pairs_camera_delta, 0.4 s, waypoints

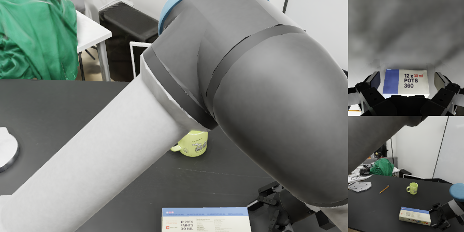R 190 258 875, -62 57 54, 2 70 -71, 85. Camera 821, 0 -71 -70

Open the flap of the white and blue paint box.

position x=+1 y=-2 z=-2 rotation rx=+0.1 ry=+0.2 rz=-0.1
